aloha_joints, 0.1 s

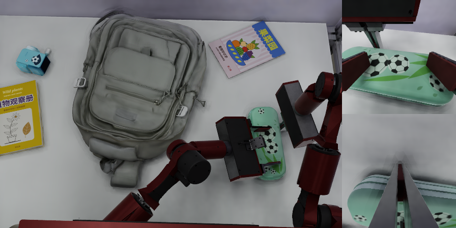R joints 119 -92 -82 -96 -7 124 67, 391 -327 19, 0 -1 -100, -97 -23 0, 0. L joints -75 -130 141 -80 -2 49 44, 323 -269 58, 19 -87 -46, -98 -22 0, 92. Camera 73 -7 969, 35 1 -94, 3 -100 0
[-1.311, -2.265, 2.453, -1.396, -0.041, 0.856, 0.774, 1.00, 2.079, -1.606, -1.437, -1.668, -0.127, 2.168, 1.165, 0.00]

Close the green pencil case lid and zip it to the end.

[-1.308, -2.265, 2.450, -1.394, -0.042, 0.865, 0.769, 1.00, 2.098, -1.606, -1.431, -1.639, -0.121, 2.149, 1.163, 0.00]
